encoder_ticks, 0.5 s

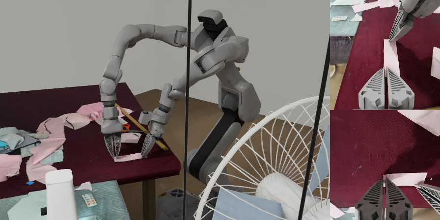R joints 53 -16 -135 -77 -96 33 -27, 563 -32 23, 6 25 -97, -96 26 0, 8. L joints -49 32 135 -131 -136 -12 57, 436 32 20, 41 -11 -91, -26 -97 0, 8. Base. Camera 1246 1400 828, -53 -78 -34, -83 56 0
2651,1863,512,1171,952,2427,1743,8,1487,2414,3581,562,506,1914,2699,8,0,0,2048

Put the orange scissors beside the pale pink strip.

2680,1851,518,1143,983,2456,1761,27,1409,2397,3617,537,456,1909,2656,27,0,0,2048
